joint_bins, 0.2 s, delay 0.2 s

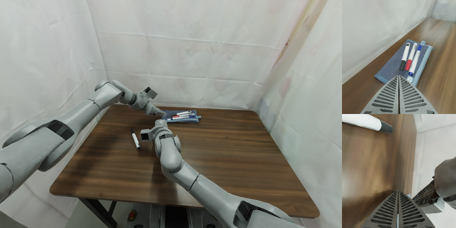R joints -59 -1 -51 -89 -86 -39 35, 489 97 20, 87 18 -46, 45 10 89, 0. L joints 26 29 39 -70 -13 38 -50, 552 59 38, 38 -61 -69, -85 -53 0, 0. Base. Camera -112 24 567, 78 -1 -62, -1 -100 0

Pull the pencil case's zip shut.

123 121 133 119 128 127 129 0 128 128 128 128 128 128 128 0 128 128 128
